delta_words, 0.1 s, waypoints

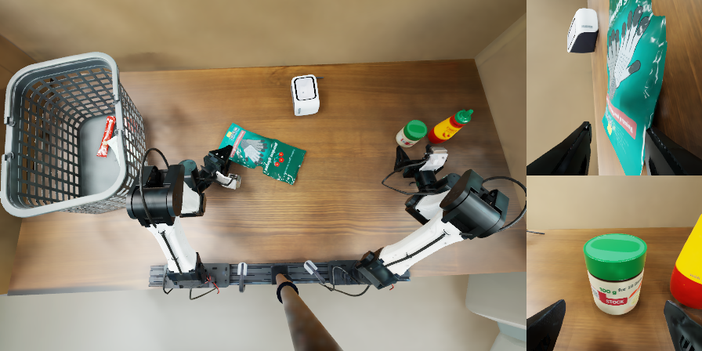R 497 859 353, -5 19 98, 100 1 5, 98. L -130 874 346, 58 31 75, -10 95 -31, 45. Camera 905, -1 96 29, 100 2 0

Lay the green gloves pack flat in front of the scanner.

R down 1 tipaway 0 L left 2 up 11 away 8 tipaway 2 ccw 1 close 1
